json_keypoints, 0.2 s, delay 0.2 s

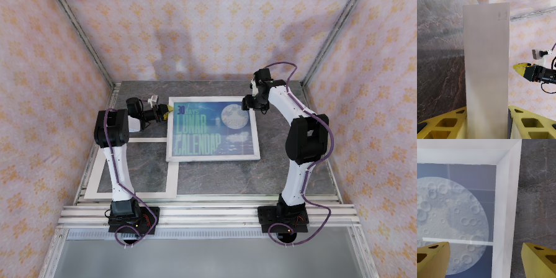R 476 -211 119, 38 10 -92, 5 -99 -9, 56. L 499 190 65, 32 -94 -9, -17 -15 97, 27. Camera -112 3 852, 49 0 -87, 0 -100 0
{"right": {"points": [430.7, -223.3, 229.3, 474.3, -173.2, 122.3, 478.4, -249.2, 115.6]}, "left": {"points": [460.8, 303.1, 75.0, 495.3, 186.5, 87.4, 503.4, 193.5, 41.6]}}

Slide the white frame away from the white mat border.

{"right": {"points": [433.6, -229.3, 221.3, 477.8, -189.4, 110.4, 478.9, -265.3, 109.5]}, "left": {"points": [460.7, 303.5, 75.0, 497.1, 188.7, 74.6, 500.7, 191.7, 54.8]}}
